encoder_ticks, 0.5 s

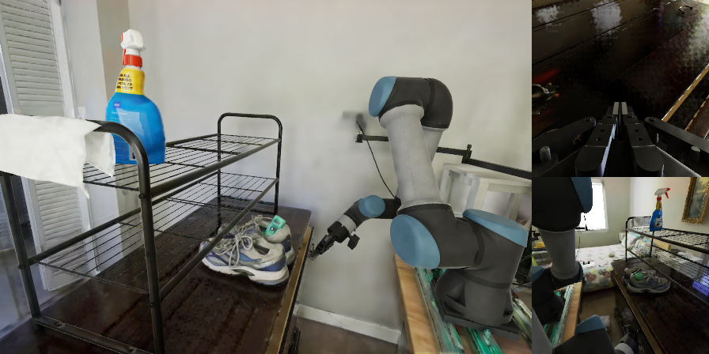R joints -248 -51 130 -135 -42 107, 417 -191 -85, 55 63 -55, -7 69 72, 1. Camera 308 691 447, 33 -91 -26, -94 -35 5
-777,1473,3526,511,1568,3263,1

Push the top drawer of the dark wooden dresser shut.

-762,1500,3515,487,1619,3299,0
